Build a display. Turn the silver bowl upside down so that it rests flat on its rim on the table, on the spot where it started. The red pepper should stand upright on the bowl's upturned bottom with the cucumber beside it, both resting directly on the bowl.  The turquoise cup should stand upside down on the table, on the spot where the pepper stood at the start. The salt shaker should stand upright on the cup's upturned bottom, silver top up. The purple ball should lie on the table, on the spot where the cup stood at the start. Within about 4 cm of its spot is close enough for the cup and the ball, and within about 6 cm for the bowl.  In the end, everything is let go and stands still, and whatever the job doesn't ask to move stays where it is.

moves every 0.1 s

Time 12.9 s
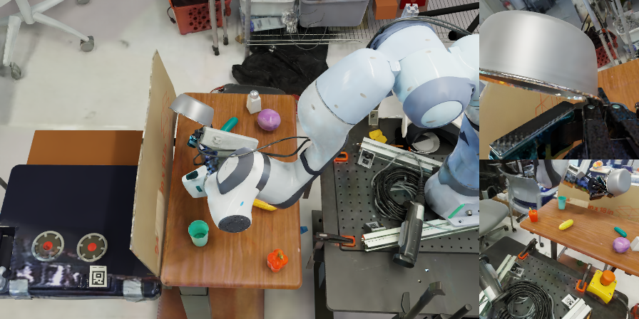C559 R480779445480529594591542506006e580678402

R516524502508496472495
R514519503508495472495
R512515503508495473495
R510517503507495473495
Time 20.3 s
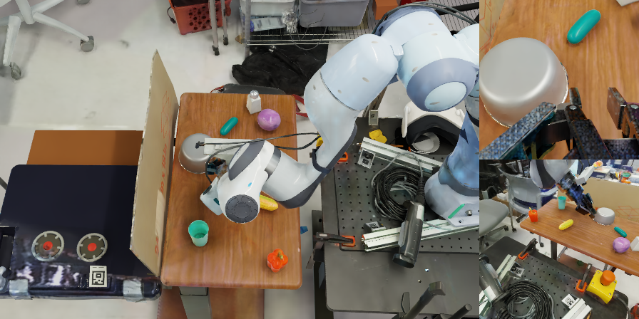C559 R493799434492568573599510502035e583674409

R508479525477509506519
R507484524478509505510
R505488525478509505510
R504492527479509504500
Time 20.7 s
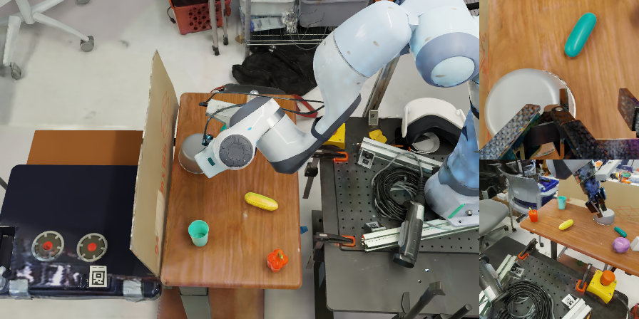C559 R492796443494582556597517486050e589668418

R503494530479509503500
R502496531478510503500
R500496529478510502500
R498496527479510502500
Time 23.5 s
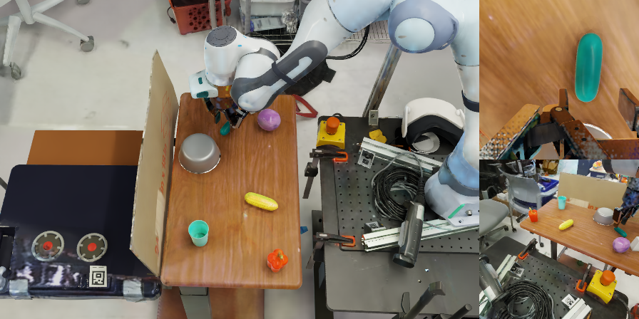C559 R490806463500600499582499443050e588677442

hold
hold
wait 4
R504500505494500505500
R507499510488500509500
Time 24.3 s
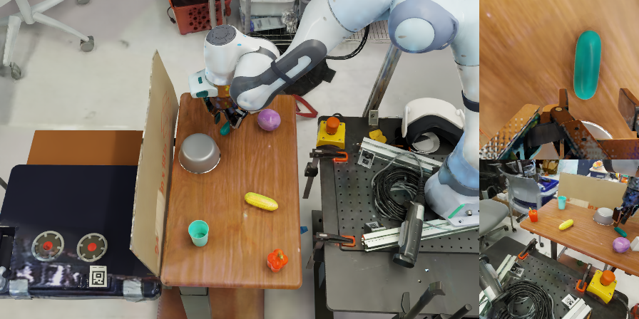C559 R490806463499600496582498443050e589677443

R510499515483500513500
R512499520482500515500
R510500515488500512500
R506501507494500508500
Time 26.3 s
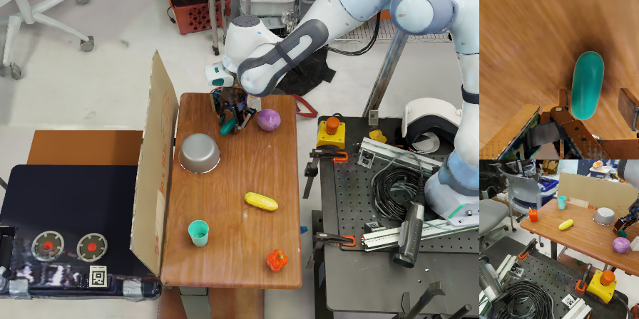C559 R493812464487596476583497444050e593680454

R499502506503500501500
R499502505503500501460
R500501504502500500460
R501501502501500500460
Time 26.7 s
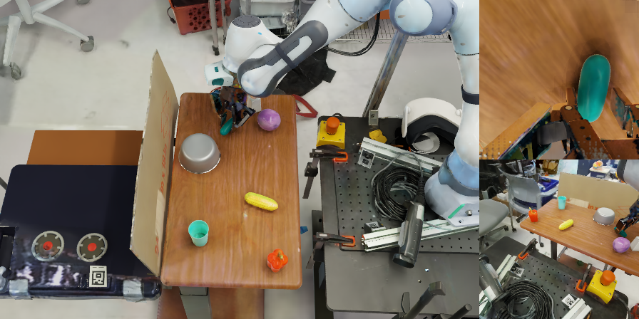C559 R492813466486596478583499444031e593680453

R502501501501500500464
R501501501501500500474
R502501500500501500481
R502501499500501500481
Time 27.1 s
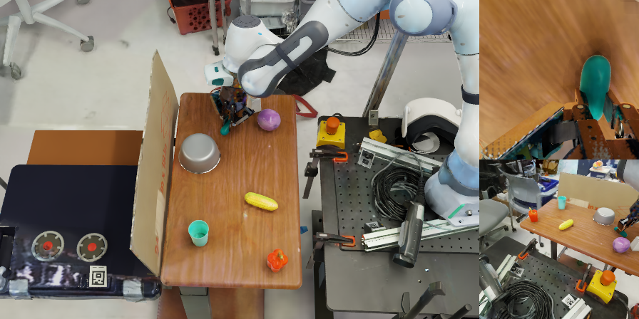C559 R492813466485597479583500444020e593680453

R502501499500501499481
R502501499
R502501499
R502501499
R502501499
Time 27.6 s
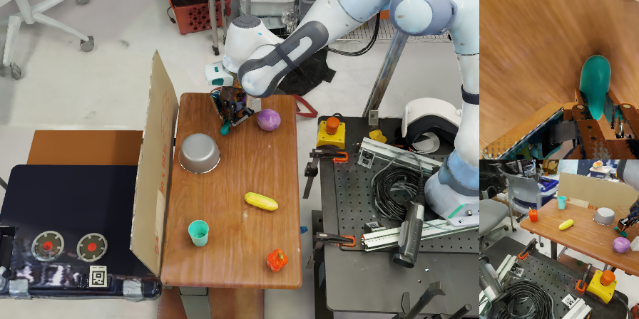C559 R492813466485597479582500443020e593680453

R502501499
R502501499
R502501499
R502500499
R502500499
R502500499
R502500499
R502500499
R502489498499498500490
R502477497499497500490
R497460489499494500490
R492443480499491499490
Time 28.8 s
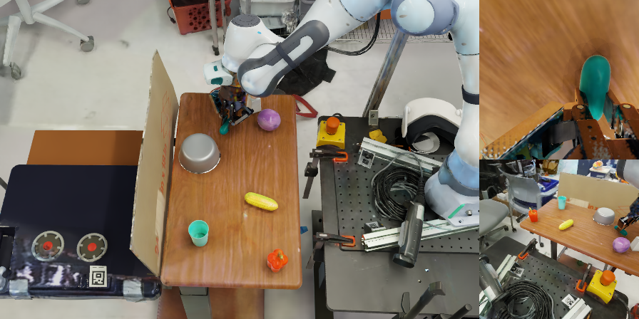C559 R491809465486597479583500444020e594679452

R487443470499489499490
R483449465499488499490
R480459462499488499490
R485473473499490499490
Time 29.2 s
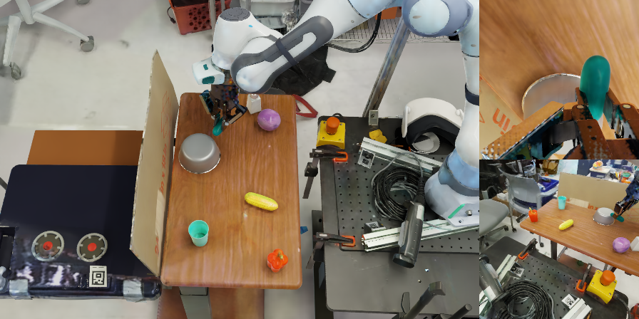C559 R486797455488597478588500452020e595674447

R482482472499491499490
R481488472499492499490
R479490470498492499490
R481492477498494499490
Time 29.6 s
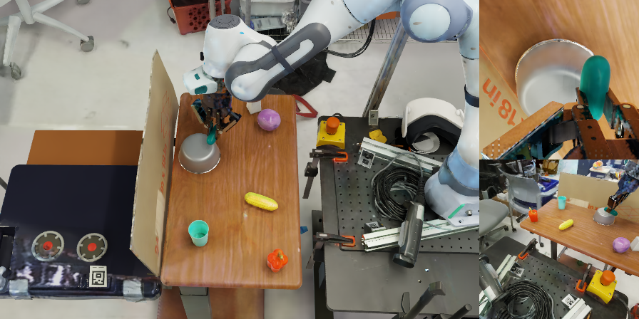C559 R483795447489597478591501458020e593674444

R481494480498494499490
R482495483498495499490
R483496484498495499490
R484496485497496499490
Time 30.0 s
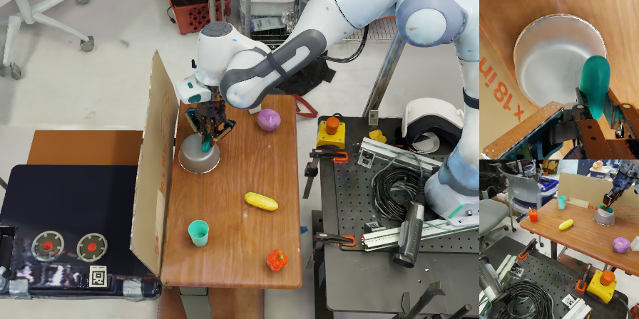C559 R479795440490597478593501463020e590676443

R485495487497496499490
R488494492498498499490
R490496495498498499490
R492499497498498499490
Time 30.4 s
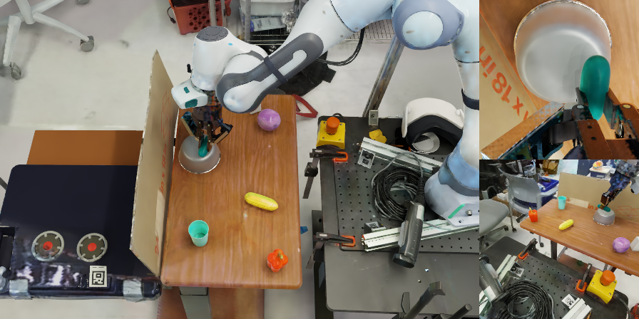C559 R477796438491597477594501465020e588677442

R492501498498498499490
R492503498498498499490
R491502498498498499490
R491500498
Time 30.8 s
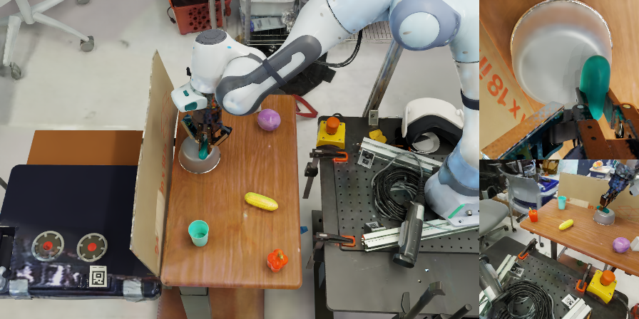C559 R477798437492597477594500466020e588678443

R491497499
R492495500
R492494500
R493493501
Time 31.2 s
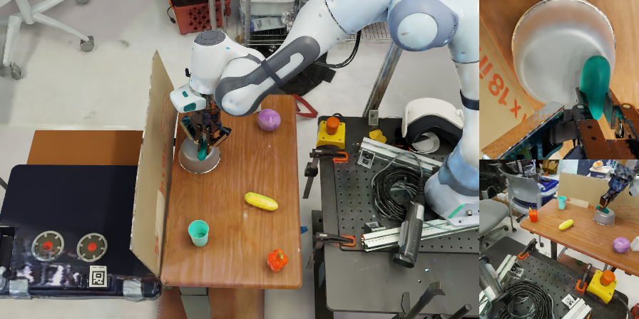C559 R476798437492597477594500466020e587679443

R494494500
R496496499
R498499499
hold
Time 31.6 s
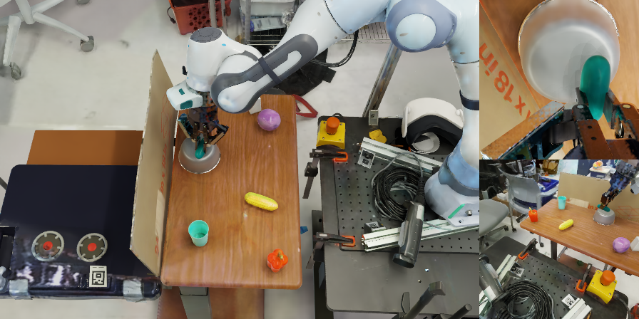C559 R475797437492597476594499466020e586680443

hold
hold
hold
hold
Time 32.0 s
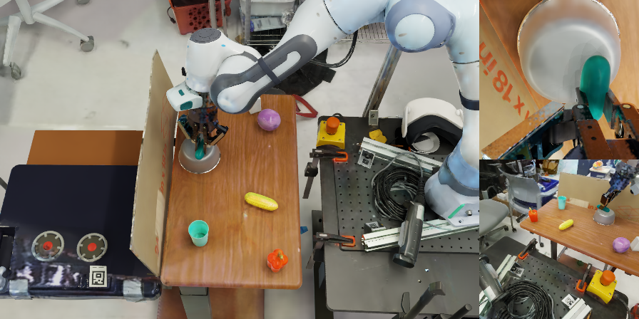C559 R475798437492597476594499467020e586680443

hold
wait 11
R502501502
R502503504
R502504506
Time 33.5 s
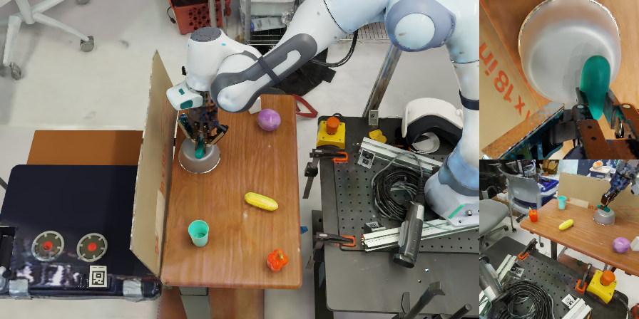C559 R475797438492597475594499467020e586680444

R502506507
R502509506
R502512503
R501512502
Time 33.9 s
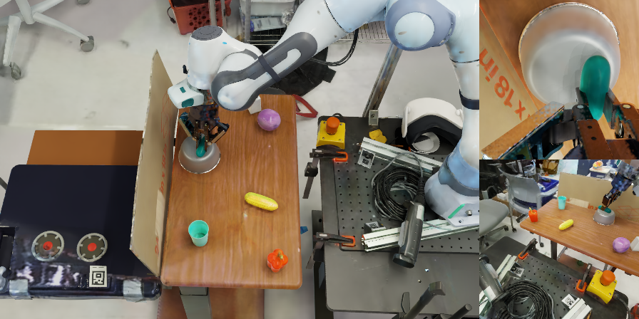C559 R476798439492597475594499467020e586681444

R500513501
R499514501
R498512502
R497513502
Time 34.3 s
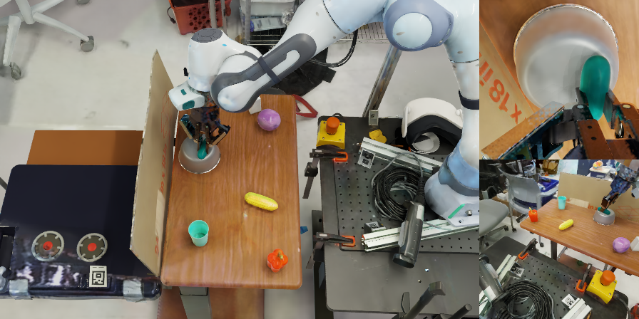C559 R476800439493596474594498467020e586681445

R497514502
R497515502
R500500500500500500490
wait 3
R500500501501500501519
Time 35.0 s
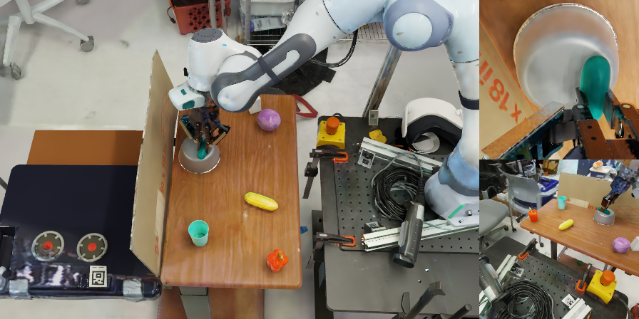C559 R476800439493596474594498467020e586681445

R500500501502500501519
R501490503502501501519
R502479506502502501510
R505478502503510500510
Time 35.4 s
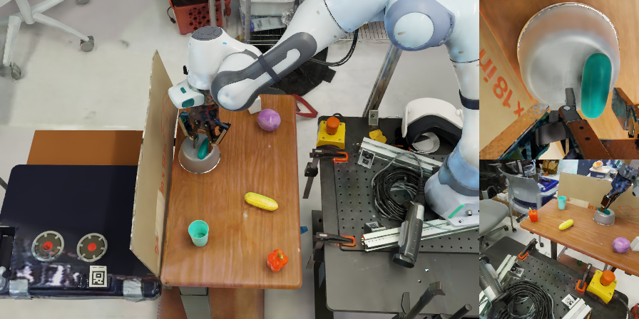C559 R475797439492596475594499466039e587680444

R510480497503517498510
R520487483504524495521
R525492471505527495512
R528495462505528496521
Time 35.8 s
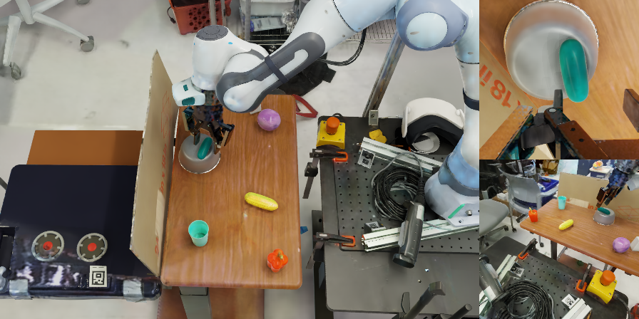C559 R479793434492597478586495448059e590674439

R529496458506527497511
R525496469505522498510
R525496473505522499500
R524496474505525499500
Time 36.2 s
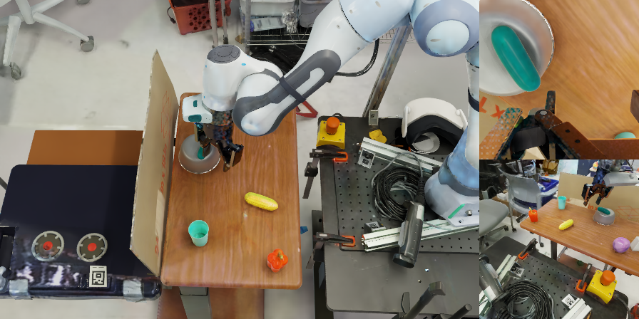C559 R486793423492598483572494431070e593668431

R524496472505527499500
R525496467505528499500
R525495465505529500500
R525495465505529501500
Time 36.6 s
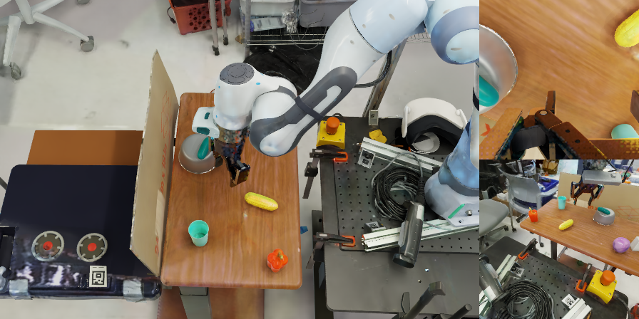C559 R492793412491599488552494414070e597663423

R525495466505529502500
R525495467505529502500
R525495468506528502500
R524495468506528502500
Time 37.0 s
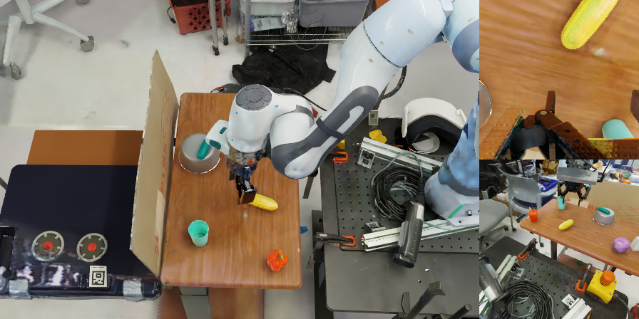C559 R499792401490599493525496403070e601660416

R523495468505528503500
R523495468505528504500
R523496468505528504500
R523496467505528504500
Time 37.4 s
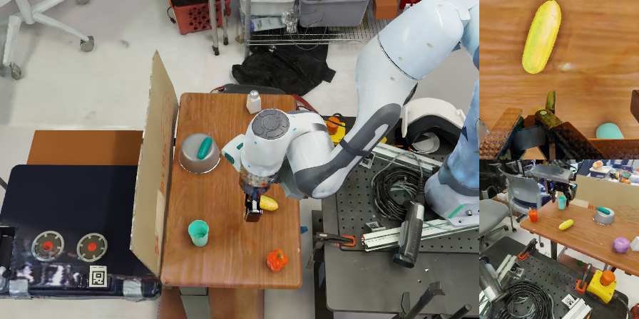C559 R506791390489599500498500400070e606657410

R522496466504527505500
R522496466503527505500
R522496466503527506500
R522496466503527506500
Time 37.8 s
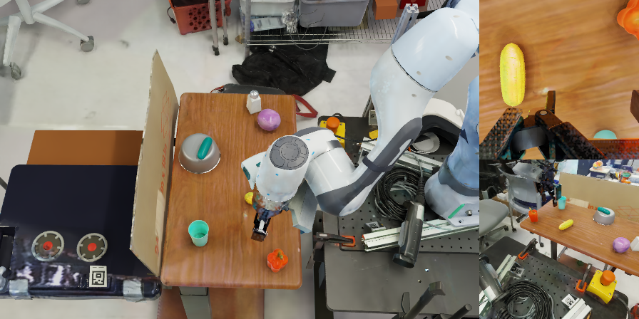C559 R513791379487599506471502404070e609656406

R523495465504526506500
R524495464504525506500
R519496473504519504500
R518496477503518504500
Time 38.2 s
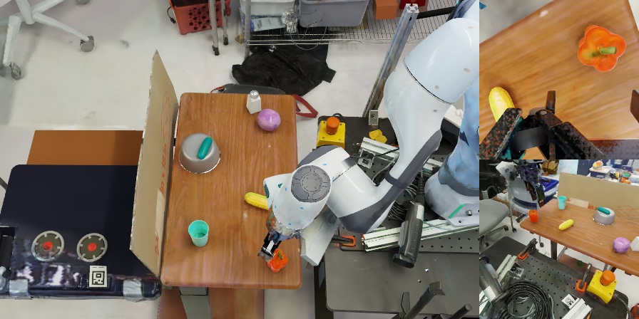C559 R519790368485598510450501414070e612655402

R515497481503517504500
R514498483504516504500
R511498487504512504500
R509500488504514504500
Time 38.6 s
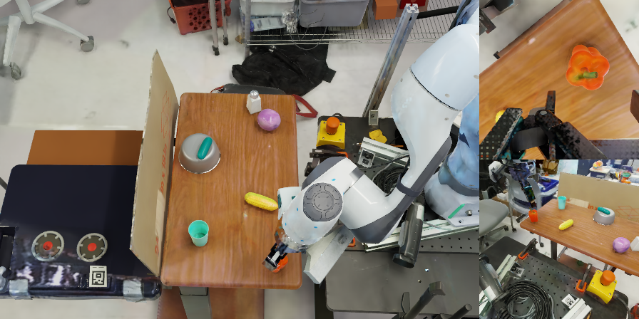C559 R523791362485598513437501422070e613655400

R507500491503516504500
R506501492503516504500
R502503495503512504500
R499506498503508503500
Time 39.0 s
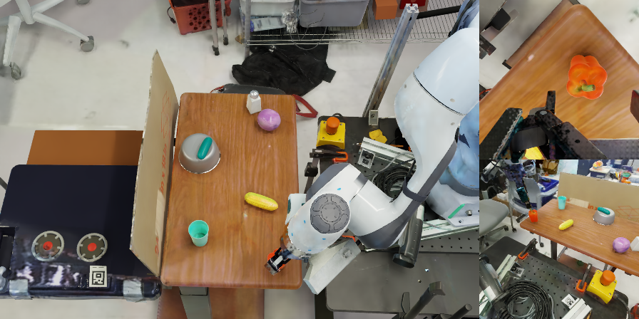C559 R525791360485598516428500431070e613655399

R496508501503505503500
R496511502503504502500
R496511501503503502500
R496510498503502502500
